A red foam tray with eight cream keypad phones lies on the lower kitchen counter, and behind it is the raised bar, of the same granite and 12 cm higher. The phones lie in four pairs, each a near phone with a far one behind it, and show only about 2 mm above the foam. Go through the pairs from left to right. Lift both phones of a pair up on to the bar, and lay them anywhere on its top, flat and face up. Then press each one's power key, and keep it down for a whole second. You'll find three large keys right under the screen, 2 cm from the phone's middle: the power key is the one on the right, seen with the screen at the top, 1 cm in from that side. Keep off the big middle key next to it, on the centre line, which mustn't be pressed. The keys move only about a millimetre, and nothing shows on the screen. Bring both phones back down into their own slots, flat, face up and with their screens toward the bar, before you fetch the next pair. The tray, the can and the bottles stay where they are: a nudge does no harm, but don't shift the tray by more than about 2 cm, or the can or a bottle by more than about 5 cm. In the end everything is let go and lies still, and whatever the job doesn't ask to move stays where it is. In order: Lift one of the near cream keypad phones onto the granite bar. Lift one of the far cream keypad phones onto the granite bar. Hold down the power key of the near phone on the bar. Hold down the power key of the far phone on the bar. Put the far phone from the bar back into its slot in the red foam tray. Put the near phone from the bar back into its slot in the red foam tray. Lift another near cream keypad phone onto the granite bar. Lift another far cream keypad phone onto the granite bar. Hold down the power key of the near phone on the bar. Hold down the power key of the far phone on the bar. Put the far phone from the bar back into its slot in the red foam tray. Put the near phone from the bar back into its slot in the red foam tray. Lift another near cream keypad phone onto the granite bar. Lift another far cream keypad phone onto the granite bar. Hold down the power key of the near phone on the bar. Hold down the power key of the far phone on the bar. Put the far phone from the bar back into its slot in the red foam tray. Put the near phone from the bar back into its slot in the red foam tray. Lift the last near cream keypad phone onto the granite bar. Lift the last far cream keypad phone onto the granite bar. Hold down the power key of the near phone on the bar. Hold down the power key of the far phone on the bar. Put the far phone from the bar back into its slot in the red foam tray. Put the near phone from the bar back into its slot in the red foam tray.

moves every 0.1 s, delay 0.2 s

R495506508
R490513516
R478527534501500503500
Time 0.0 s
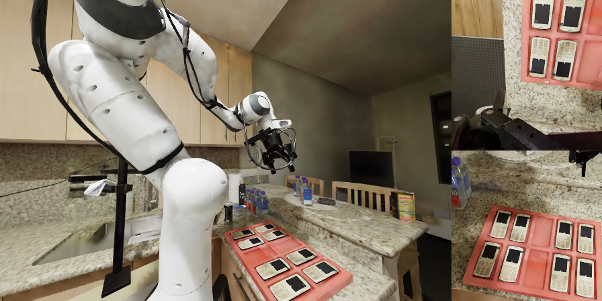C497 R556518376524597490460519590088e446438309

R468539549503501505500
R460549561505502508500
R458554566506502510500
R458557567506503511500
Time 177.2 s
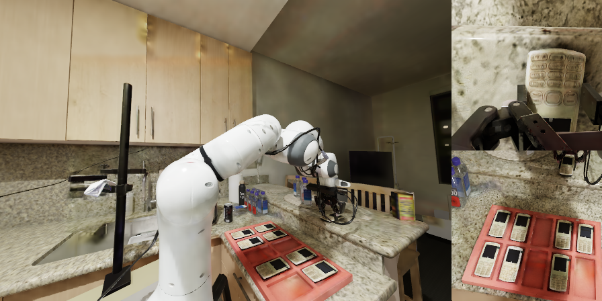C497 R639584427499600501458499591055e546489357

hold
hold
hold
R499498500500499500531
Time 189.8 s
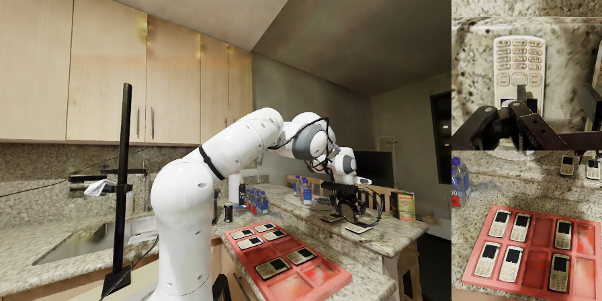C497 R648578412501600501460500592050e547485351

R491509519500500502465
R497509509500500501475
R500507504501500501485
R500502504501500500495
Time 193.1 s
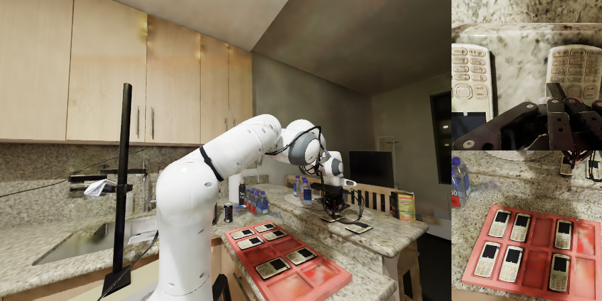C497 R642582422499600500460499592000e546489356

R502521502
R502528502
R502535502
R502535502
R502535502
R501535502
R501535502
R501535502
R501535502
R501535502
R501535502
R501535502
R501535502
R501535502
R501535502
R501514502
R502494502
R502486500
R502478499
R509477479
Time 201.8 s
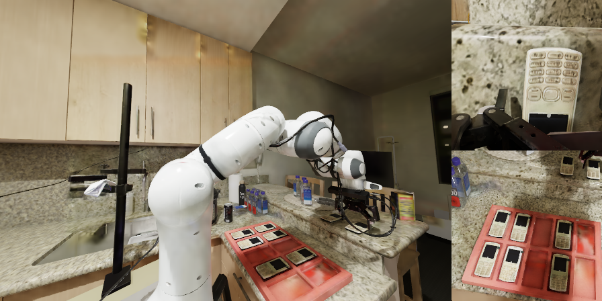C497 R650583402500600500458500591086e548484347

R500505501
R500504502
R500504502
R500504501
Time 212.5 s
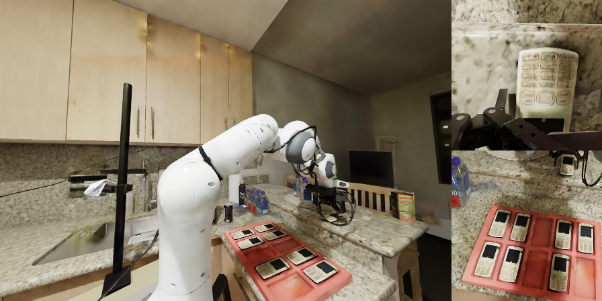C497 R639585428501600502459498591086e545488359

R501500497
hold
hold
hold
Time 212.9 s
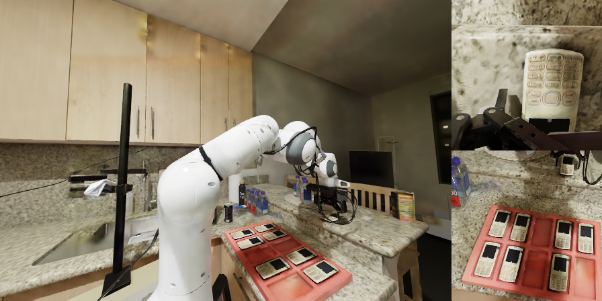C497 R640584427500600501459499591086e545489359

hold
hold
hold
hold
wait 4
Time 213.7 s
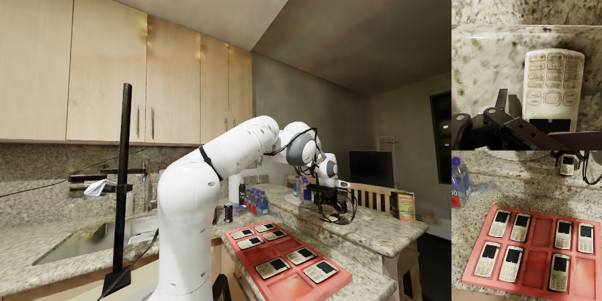C497 R640585427500600501459499591086e545489359

hold
R500499499500500500460
R500500499500500500460
R500500499500500500460
R499500499500500500467
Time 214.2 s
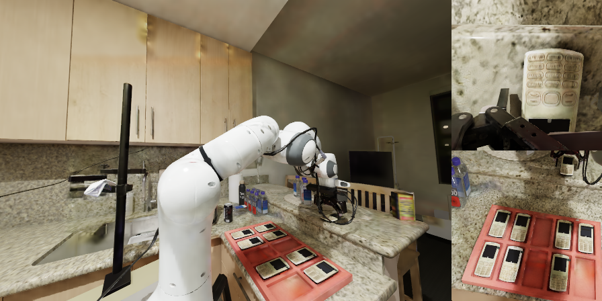C497 R640585427500600501460499591084e545489359

R499500499500500500477
R499500499500500500485
R499500499500500500485
R499500499500500500485
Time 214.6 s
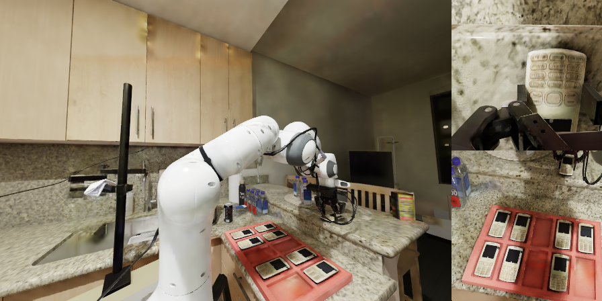C497 R640585427500600501460499591055e545489359

R499489499
R499477499
R486468490
R473461480
R455468467
R442476458
R428486448
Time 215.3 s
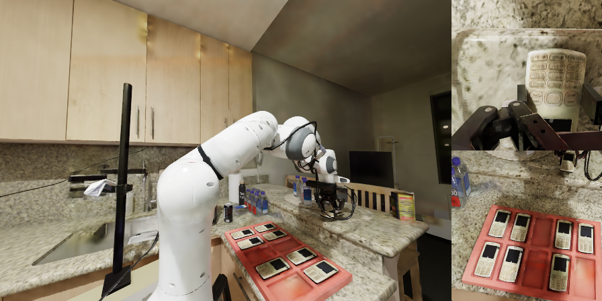C497 R638578426500600501460499591055e543483356

R417493441
R405500434
R395509429
R389517426499501503490
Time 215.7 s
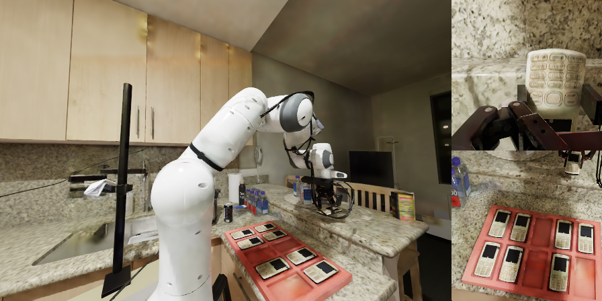C497 R626571416502600502459499591055e535463348

R388521425
R395521427
R406514431
R415510435502500497490
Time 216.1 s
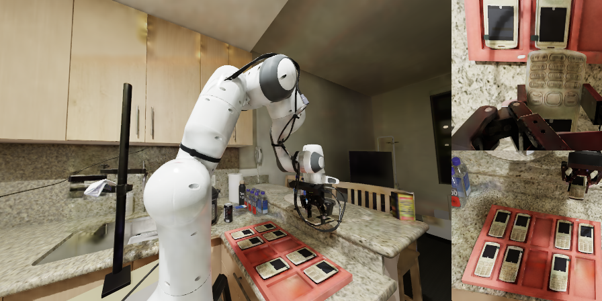C497 R599576398499600500459500591055e520447340

R420509438503500496490
R423510440503500495490
R426511440502500495490
R434517444502500494490
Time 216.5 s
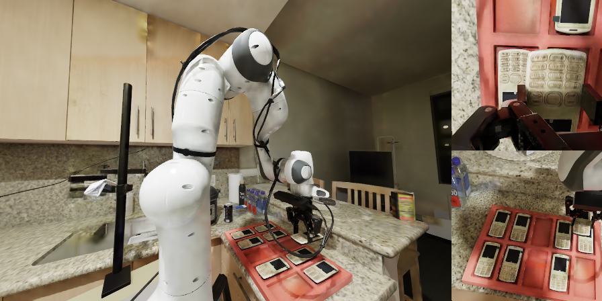C497 R576583383497600500459499591055e506438336

R442523449501500494490
R460528462501500494490
R476532474502500495490
R493530486502501496490
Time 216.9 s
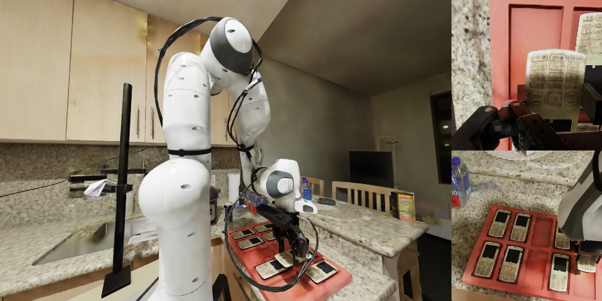C497 R551592366498600500459499591055e495434335

R502530496503502498490
R506527503503502499490
R508524507503502499490
R511519508502501499490
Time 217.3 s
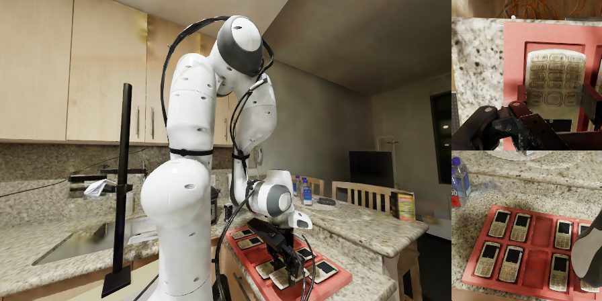C497 R544600359501600499458501591055e502436334

R513515508
R514511507
R514509506502501497490
R513505505502501497490
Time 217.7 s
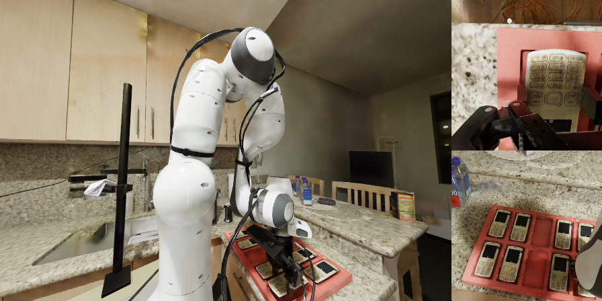C497 R543606359499600500459500591055e509440336

R512503504502501497490
R512501504
R513500504
R513500504
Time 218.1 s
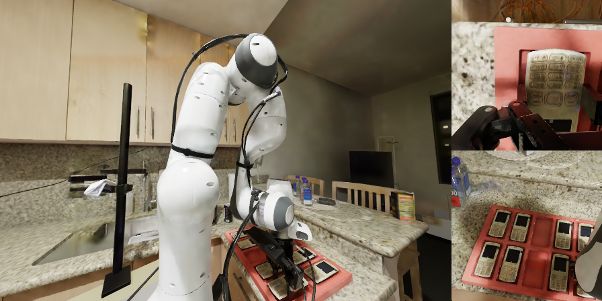C497 R544607360500600501459499591055e511441338

R512500504
R510501503
R506501502
R503501502
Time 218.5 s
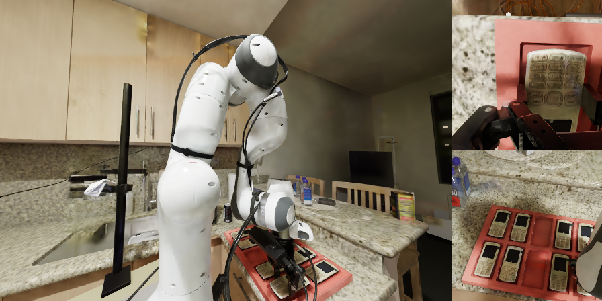C497 R545607360501600501459499591055e512441338

hold
hold
hold
hold
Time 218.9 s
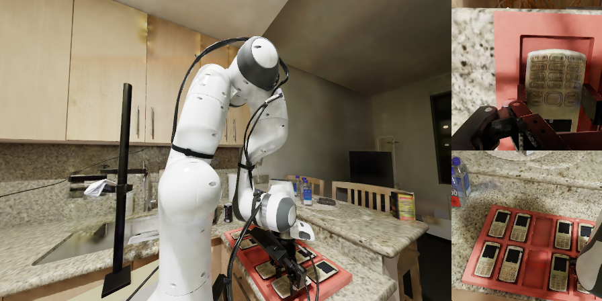C497 R547608361502600502459499591055e513442339

hold
R498501500
R497503501
R496505501
R496506500
R497506499
R497505499
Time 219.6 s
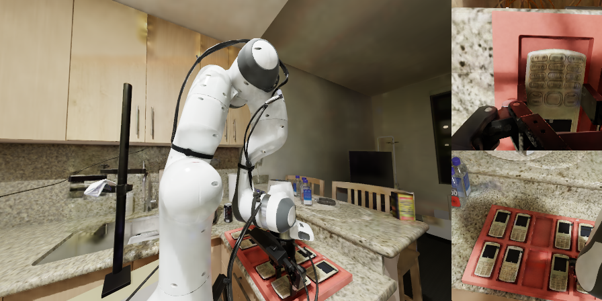C497 R547608361502600502459499591055e513442340

R498504499
R499504499
R499503499
R499503499
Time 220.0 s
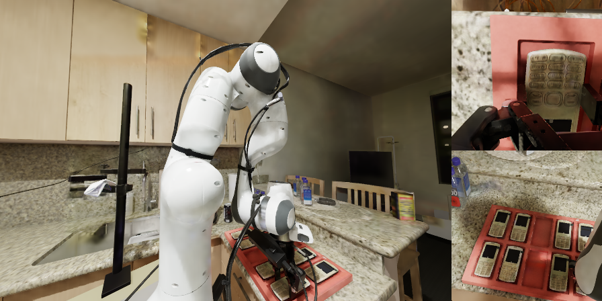C497 R546609361502600502459499591055e514443342

R499502500
hold
hold
hold
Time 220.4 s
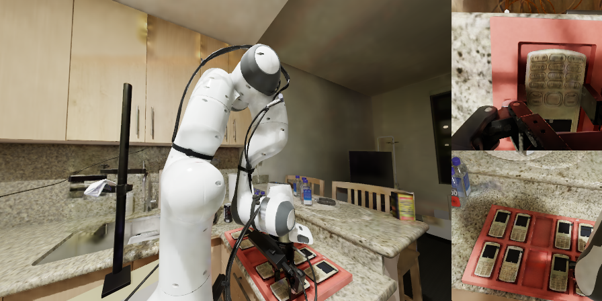C497 R545610361502600502459499591055e515444342

hold
R500500499499501500531
R500498499499500500531
R500488500500500500531
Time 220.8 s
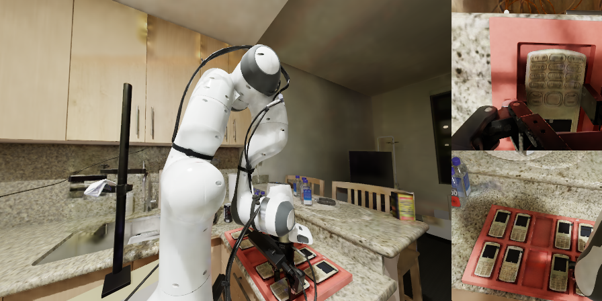C497 R545610361502600502459499591055e515444343

R500477500500500501522
R499454502500501501512
R500432501
R499416509e365460488
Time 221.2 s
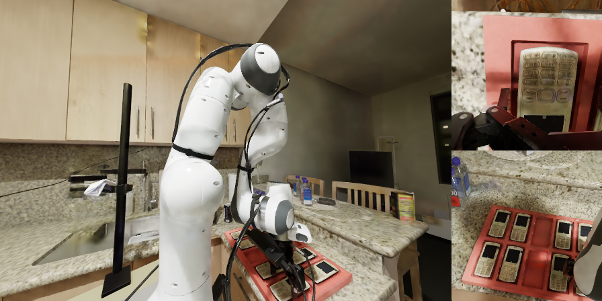C497 R545610362502600503459498591083e514444342

R491404517496499500500e343466496
R483398532496498500500e337476499
R479395546497498500500e345487496
R481399553497498498500
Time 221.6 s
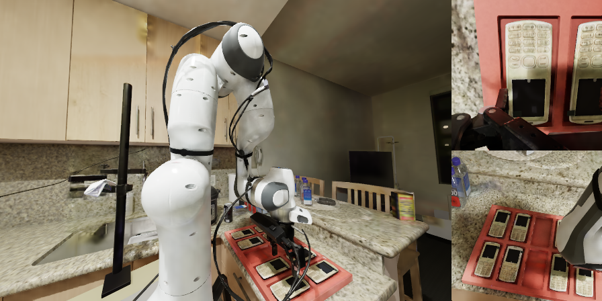C497 R549598367501600504463496593086e501436335

R485411551497498498500
R486424549
R487432551499502501500
R488436553499502502500
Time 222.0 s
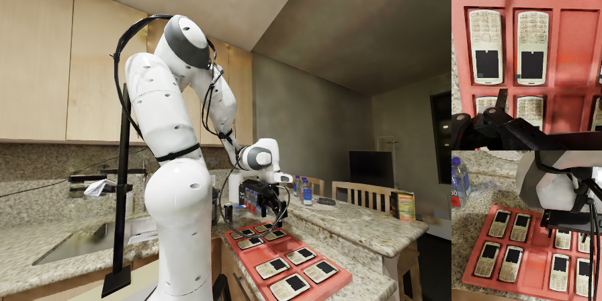C497 R544566387502600502461499592086e463433334

R488438555499502503500
R489445549499502503500
R491452543498501503500
R493464530497501502500
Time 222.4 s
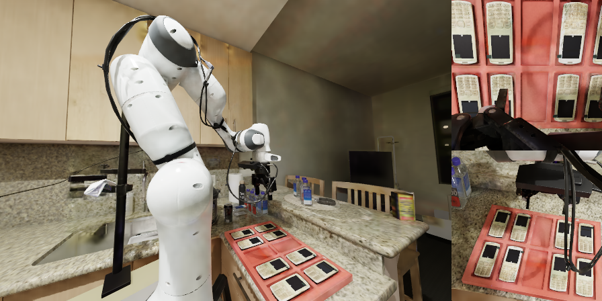C497 R542547404502600503462498592086e455434333

R495474521497501502500
R497486510496500502500
R499495502496500503500
R500500497496500503500
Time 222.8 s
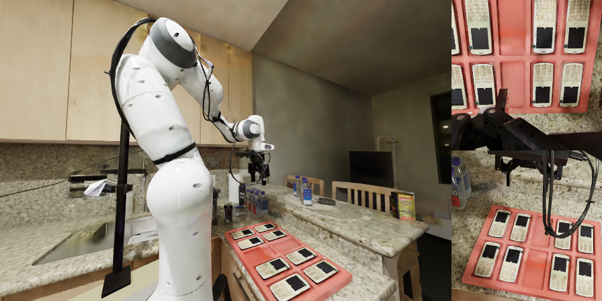C497 R540536415502600504463497593086e455434334

R500502495496500502500
R500502494496500502500
R501501494496500502500
R501500496497500501500
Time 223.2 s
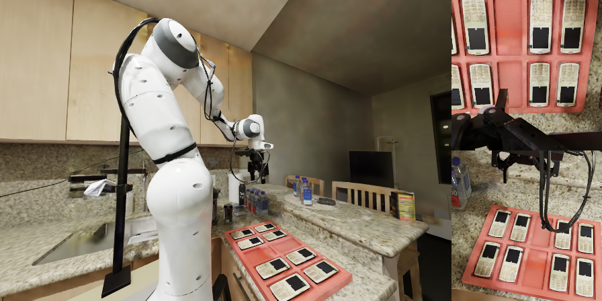C497 R540534416501600504463497593086e456434334

R501500498
hold
hold
hold
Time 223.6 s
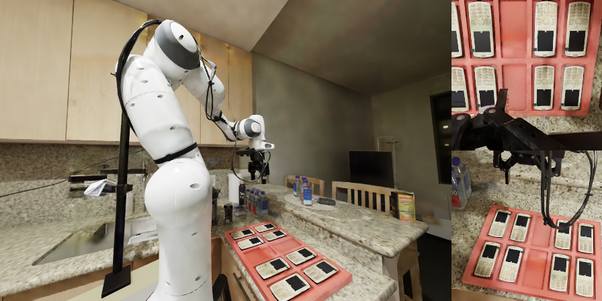C497 R540534415500600501463499593086e457434335

hold
hold
hold
hold
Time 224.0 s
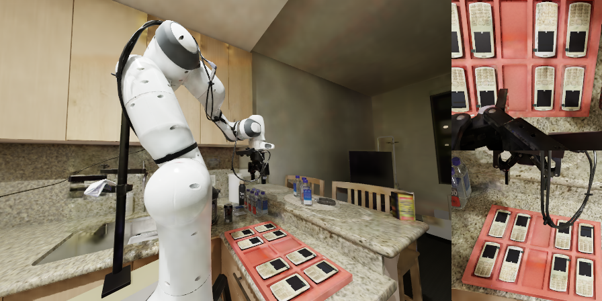C497 R540535415500600501463500593086e457434335

hold
hold
hold
hold
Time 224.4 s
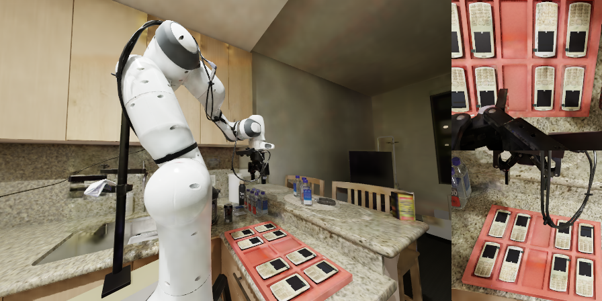C497 R540535415500600501463500593086e457434335

hold
hold
hold
hold
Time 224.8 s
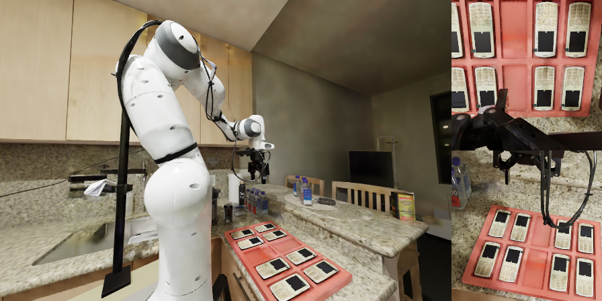C497 R540535415500600501463500593086e457434335

hold
hold
hold
hold
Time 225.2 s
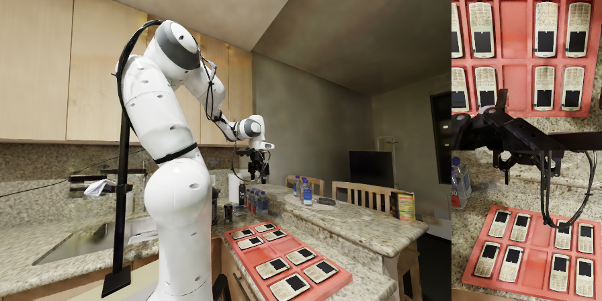C497 R540535415500600501463500593086e457434335

done
